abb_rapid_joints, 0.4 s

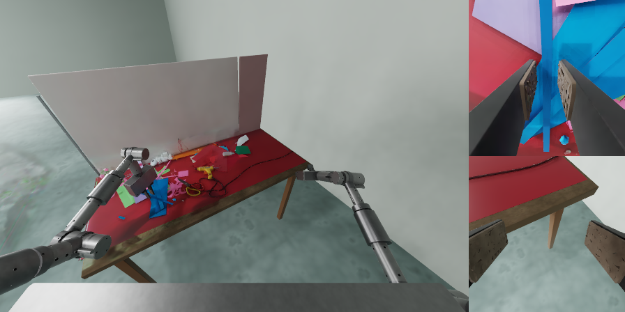R joints 113 -101 -68 -77 10 50 -6, 730 -398 89, 73 1 -68, 1 -100 0, 78. L joints 45 100 -109 -56 -5 95 -75, 637 477 29, 1 0 -100, 94 -35 1, 20. Torso joints 255. Base. Camera 80 -1 754, 78 1 -63, 0 -100 -1
T_ROB_R: MoveAbsJ [113.3,-100.8,-67.8,-77.1,10.3,50.3,-5.5], vmax, fine, tool0;
T_ROB_R: g_MoveTo 78.0;
T_ROB_L: MoveAbsJ [45.4,99.7,-108.8,-55.8,-4.5,94.8,-75.2], vmax, fine, tool0;
T_ROB_L: g_MoveTo 19.7;
Set_torso [255.0];
Set_base [0.0,0.0,0.0];

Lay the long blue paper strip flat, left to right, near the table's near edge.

T_ROB_L: MoveAbsJ [45.4,99.7,-108.8,-54.9,-4.5,93.8,-75.2], vmax, fine, tool0;
T_ROB_L: g_MoveTo 18.9;
